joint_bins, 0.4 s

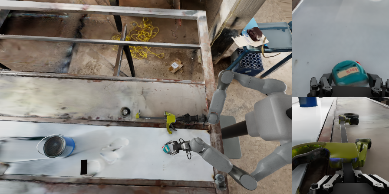R joints 25 70 -92 95 106 27 68, 667 -28 -1, 93 -1 -36, -1 -100 0, 18. L joints -14 -55 49 -70 -111 30 -54, 762 229 16, 69 12 -71, 17 -98 1, 67. Camera 928 285 1343, 2 -36 -93, -100 -4 0

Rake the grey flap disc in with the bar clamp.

133 125 130 137 114 129 140 0 119 130 130 123 119 133 120 75
